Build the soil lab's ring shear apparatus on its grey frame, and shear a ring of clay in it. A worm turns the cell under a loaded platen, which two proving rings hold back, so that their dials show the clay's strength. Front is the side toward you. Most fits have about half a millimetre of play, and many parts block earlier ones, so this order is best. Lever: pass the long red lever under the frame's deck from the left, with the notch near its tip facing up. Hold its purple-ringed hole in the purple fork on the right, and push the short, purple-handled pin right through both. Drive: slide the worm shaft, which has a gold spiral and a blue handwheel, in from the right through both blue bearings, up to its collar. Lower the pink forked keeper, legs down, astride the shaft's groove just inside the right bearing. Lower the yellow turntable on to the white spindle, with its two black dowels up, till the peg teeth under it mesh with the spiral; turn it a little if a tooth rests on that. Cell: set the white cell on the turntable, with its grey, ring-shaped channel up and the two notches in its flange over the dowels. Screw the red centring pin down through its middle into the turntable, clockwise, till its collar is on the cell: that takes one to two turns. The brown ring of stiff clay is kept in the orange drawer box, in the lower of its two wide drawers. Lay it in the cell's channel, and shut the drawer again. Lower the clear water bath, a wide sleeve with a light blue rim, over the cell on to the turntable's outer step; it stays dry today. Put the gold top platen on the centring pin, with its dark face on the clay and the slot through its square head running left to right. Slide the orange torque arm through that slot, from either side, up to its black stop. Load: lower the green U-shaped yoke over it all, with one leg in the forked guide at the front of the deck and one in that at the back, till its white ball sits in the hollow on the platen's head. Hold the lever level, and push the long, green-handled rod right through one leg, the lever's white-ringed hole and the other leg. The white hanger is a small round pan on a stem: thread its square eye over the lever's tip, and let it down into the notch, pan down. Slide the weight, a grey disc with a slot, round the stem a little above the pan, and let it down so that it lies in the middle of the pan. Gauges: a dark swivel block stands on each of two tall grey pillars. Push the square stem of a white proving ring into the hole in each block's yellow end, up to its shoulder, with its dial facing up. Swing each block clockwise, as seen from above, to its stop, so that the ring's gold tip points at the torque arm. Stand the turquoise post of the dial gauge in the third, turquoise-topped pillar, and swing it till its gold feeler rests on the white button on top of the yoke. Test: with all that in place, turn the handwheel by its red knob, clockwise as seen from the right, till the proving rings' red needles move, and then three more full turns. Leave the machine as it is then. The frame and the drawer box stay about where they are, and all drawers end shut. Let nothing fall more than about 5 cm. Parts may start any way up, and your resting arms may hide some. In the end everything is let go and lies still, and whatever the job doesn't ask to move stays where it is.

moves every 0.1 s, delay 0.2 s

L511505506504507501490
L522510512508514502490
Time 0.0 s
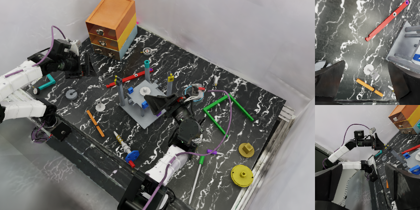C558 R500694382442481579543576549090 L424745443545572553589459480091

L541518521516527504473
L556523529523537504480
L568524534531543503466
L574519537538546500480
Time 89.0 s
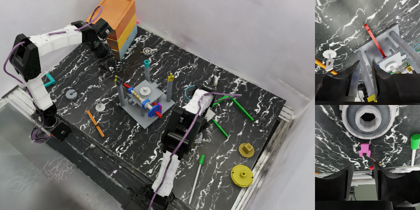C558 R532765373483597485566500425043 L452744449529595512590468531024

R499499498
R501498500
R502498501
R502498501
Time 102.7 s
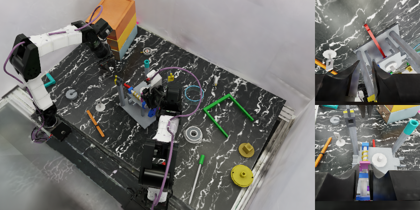C558 R487731409432526568570497571019 L452744448529595512590468531024

R501518497
R502519497
R503520497498502501490
R504521497497503500490
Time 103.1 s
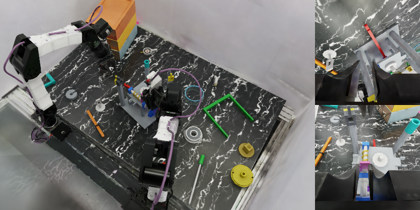C558 R487733409431525568569496572019 L452744448529595512590468531024

R504523497496503500490
R505525498496504500490
R506527498495505500490
R507526497495505500490
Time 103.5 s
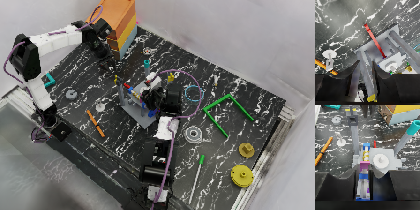C558 R486733409430524567568495573019 L452744448529595512590468531024

R508526497494506500490
R508526497493506500490
R508525496493506500490
R508524495492506500490
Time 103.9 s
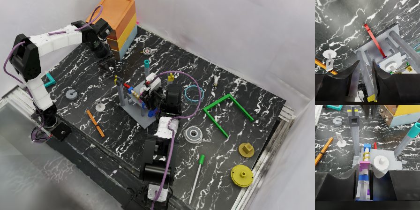C558 R486734410428522566567494574019 L452744448529595512590468531024

R508524495492506500490
R507523495492506500490
R507522495491506500490
R507521496491506500490
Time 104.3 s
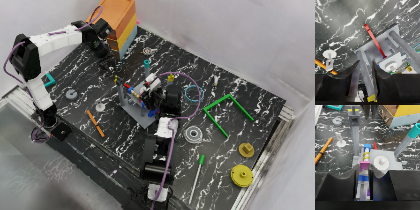C558 R485734410428521566566492574019 L452744448529595512590468531024

R507520496491506500490
R507520496490506500490
R507520496490505500490
R507520496490505500490
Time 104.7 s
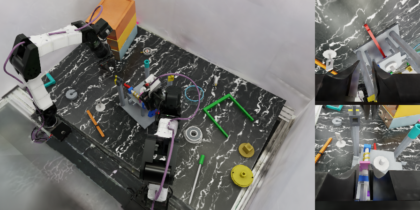C558 R485734410428520567566491574019 L452744448529595512590468531024

R507520496490505500490
R507520496490505500490
R507520496490505500490
R507520496490505500490
R507520496490505500490
R507520496490505500490
R500500500500500500490
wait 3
R501500500498501500490
R501500500497501500490
R501499501496502500490
R501497502496503500490
R501496502495503500490
R502495502494503500490
R502493502494503500490
